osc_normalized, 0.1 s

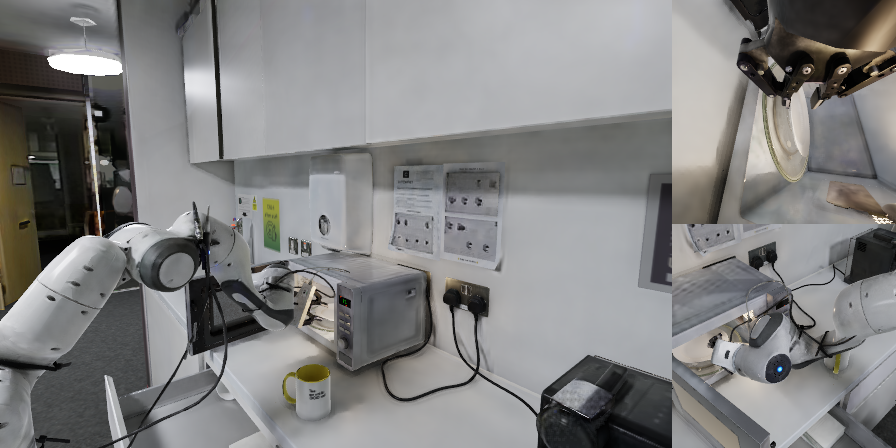R 853 -1 88, 86 -22 -46, 44 -11 89, 40. Camera -100 -763 561, 80 59 -13, 59 -81 0

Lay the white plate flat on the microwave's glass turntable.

[-0.040, 0.011, 0.011, 0.000, 0.000, 0.000, 0.11]
